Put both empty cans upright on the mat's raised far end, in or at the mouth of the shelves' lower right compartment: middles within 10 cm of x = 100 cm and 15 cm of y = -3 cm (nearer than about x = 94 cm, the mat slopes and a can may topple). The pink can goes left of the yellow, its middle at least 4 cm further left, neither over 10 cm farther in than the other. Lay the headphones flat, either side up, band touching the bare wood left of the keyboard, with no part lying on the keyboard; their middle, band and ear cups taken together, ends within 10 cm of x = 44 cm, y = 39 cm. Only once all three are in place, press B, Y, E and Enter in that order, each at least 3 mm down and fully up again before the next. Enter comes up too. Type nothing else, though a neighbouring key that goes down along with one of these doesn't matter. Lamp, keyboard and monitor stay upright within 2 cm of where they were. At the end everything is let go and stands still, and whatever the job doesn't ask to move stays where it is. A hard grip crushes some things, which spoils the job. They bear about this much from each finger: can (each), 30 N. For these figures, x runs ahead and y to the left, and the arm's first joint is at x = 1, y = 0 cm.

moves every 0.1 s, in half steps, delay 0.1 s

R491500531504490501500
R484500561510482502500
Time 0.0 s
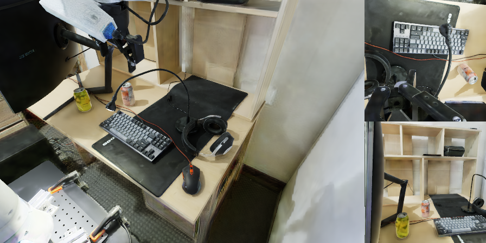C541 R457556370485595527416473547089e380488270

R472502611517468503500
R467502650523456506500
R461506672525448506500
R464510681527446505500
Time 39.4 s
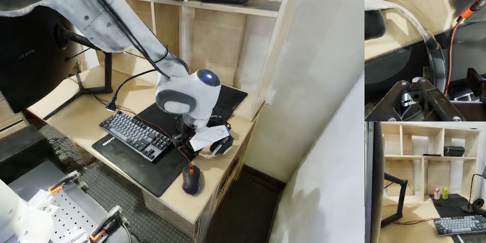C541 R504648380485597518414497449055e429506340

R507518513507498496500
R507510510507498496500
R508504509507498496460
R507502507506498494460
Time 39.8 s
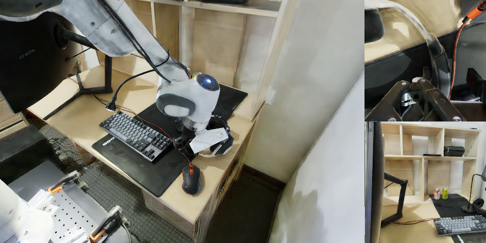C541 R504651381486597518414497449052e430508342

R506502509506498494460
R504502507504498496460
R501502504503498497467
R500502500503498497477
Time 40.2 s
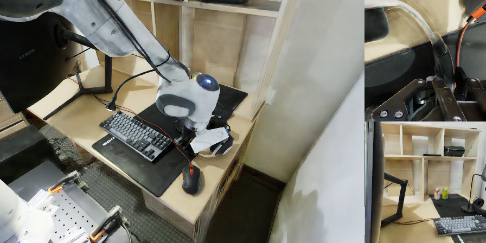C541 R505651382487597520414499448016e430509342

R499502499501500499484
R499502499501500499484
R497500500500500500485
hold
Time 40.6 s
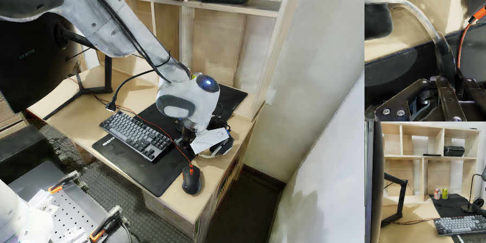C541 R505651382487597520415500448016e430508341

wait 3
R501478496
R503456492
R507430485
R512408477
R515388463
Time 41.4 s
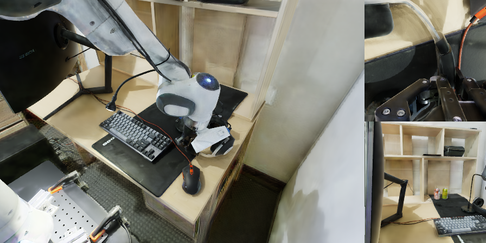C541 R506649382488597520415501447016e430507340

R515372455
R510372453500504506490
R506376455500504506490
R500392460500504506490
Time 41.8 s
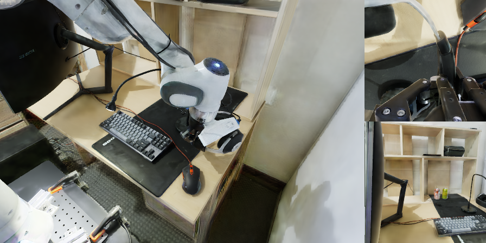C541 R511636377490597520416502447015e427502335

R498406463500504506490
R492424469499504507490
R490436473499504507490
R487452479499504507490
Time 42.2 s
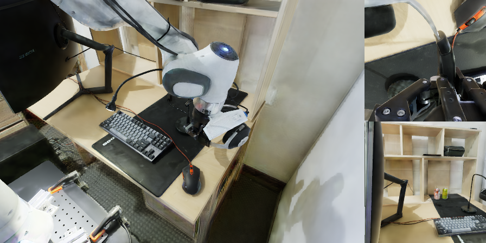C541 R514625373490597521415503447015e425497329

R487462484497504506490
R486470486497504506490
R486472489497502506490
R486472489497502506490
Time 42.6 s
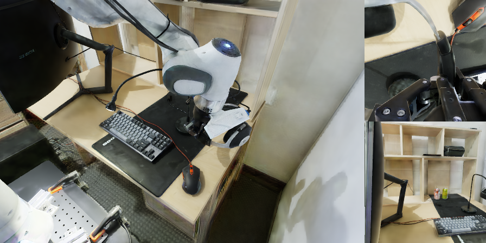C541 R514624372490597521415502447015e424496328

R487470490497502506490
R490472493
R493478496
R496488499
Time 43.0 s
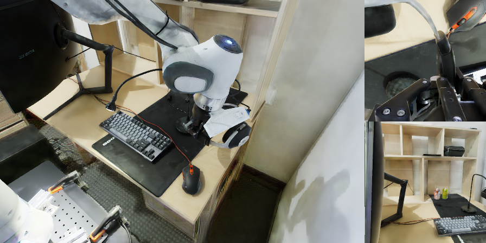C541 R513620370487597521415500448015e423495326

R496498501
R497506503
R499508501
R500508500
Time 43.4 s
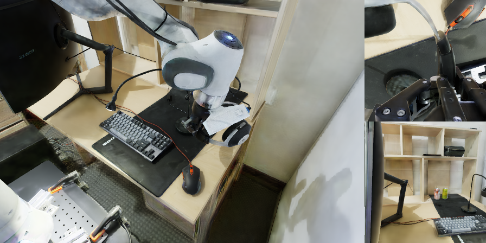C541 R512619371487597521415500448015e423495325

R504506499
R507504499
R507502499
R508502500
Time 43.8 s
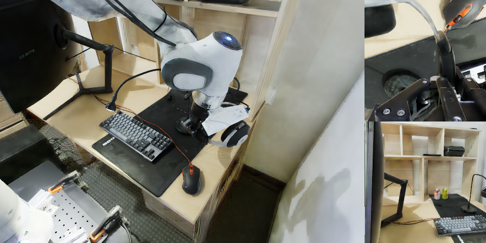C541 R511620370487597520415499448015e422495325

R507504501
R507504501
R507504501
R501470504
R499438507
R489386514
R474342520
